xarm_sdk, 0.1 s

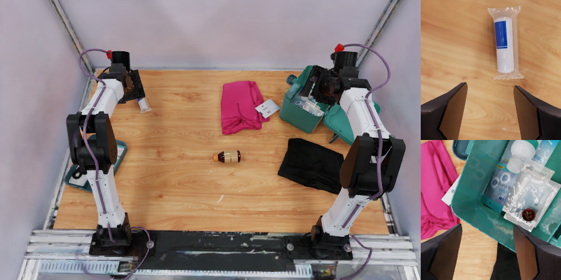R 477 -310 178, 68 12 -72, -16 -94 -31, 61. L 517 338 106, 57 16 -80, 31 -95 3, 57. Camera -170 18 979, 50 2 -87, 2 -100 -1
right.set_servo_cartesian([477.4, -309.8, 178.0, -157.1, -38.4, -24.4])
right.set_gripper_position(601)
left.set_servo_cartesian([516.9, 337.7, 105.9, 177.9, -36.6, 19.2])
left.set_gripper_position(558)

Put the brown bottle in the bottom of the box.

right.set_servo_cartesian([449.6, -290.3, 190.9, -157.7, -42.2, -15.5])
right.set_gripper_position(608)
left.set_servo_cartesian([556.6, 338.4, 102.8, 180.0, -36.4, 22.8])
left.set_gripper_position(568)
